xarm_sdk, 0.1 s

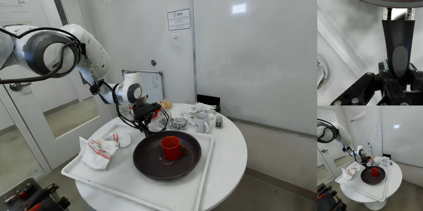R 696 65 54, 1 0 -100, -91 41 -1, 26. Camera 128 -524 584, 70 56 -43, 56 -81 -15
arm.set_servo_cartesian([695.7, 64.5, 54.2, -179.4, 0.5, -114.4])
arm.set_gripper_position(249)

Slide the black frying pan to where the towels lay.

arm.set_servo_cartesian([679.5, 52.3, 64.0, -180.1, -0.3, -113.4])
arm.set_gripper_position(2)
